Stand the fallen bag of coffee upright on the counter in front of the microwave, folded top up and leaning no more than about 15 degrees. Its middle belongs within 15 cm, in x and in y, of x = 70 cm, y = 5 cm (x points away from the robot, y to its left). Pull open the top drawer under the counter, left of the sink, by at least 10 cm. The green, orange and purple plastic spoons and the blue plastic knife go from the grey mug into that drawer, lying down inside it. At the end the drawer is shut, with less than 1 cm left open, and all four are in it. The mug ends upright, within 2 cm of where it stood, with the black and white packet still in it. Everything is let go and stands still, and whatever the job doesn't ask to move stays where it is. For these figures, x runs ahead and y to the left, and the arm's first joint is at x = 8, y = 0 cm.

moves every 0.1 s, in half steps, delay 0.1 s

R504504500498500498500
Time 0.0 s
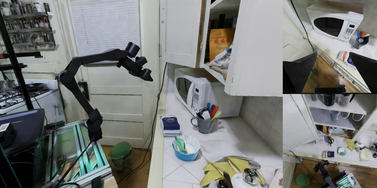C521 R508554455567564537548501412086

R514520501490496494500
R530540499480494491500
R542560498471490485500
R548578496463488482500
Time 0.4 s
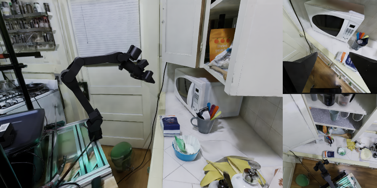C521 R513562455569564533551488415086

R550590490457486480500
R545600484451484480500
R537606478447482480500
R527606473445482480500
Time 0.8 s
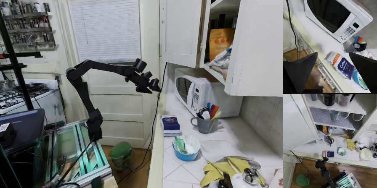C521 R521581452575563520557455431086

R517606465445484484500
R504596464445486486500
R496584460449486488500
R490574462456488490500
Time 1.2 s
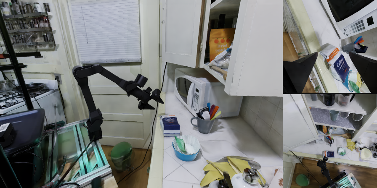C521 R522601445579561506558429460086

R488558464464490494500
R489542474472494497500
R491524484482496499500
R496510494492498498500
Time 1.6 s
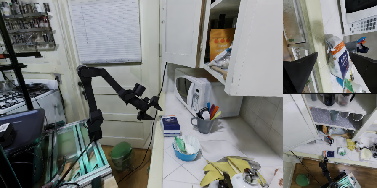C521 R520609440581559499558421477086

hold
hold
hold
hold
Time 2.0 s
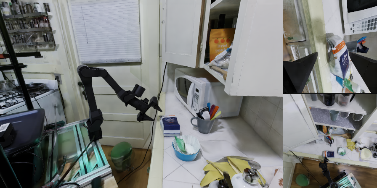C521 R520610439581559499557421479086

R504502498493494488491
R506506498487490475491
R508508498485486469487
R508508500485486469495
R518506497487488475490
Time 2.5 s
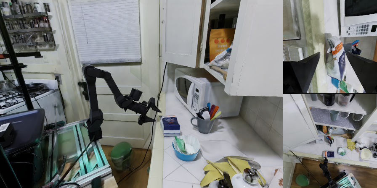C521 R522611439591543501542410491064

R526502499489490478500
R522502497493494486500
R520502499496496494500
R524500499
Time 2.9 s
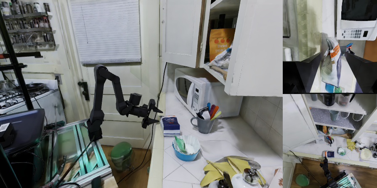C521 R526612439594533504533406498062

R530498501
R528498501
R528498499
R528498499
